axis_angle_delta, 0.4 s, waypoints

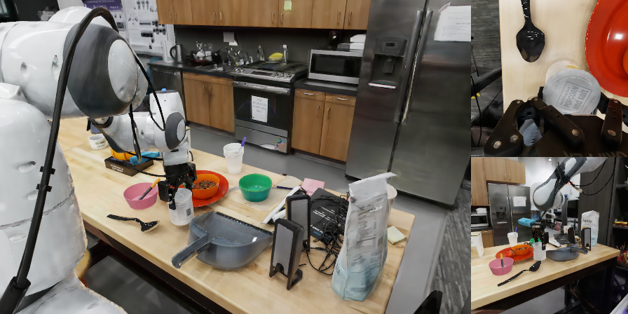R 491 190 90, 1 0 -100, 100 -5 1, 79. Camera -122 -336 623, 79 43 -44, 46 -89 -3

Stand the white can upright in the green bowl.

position: 5.0 -3.1 6.0; rotation: 0.00 0.02 1.00 20.0; gripper: 3.9
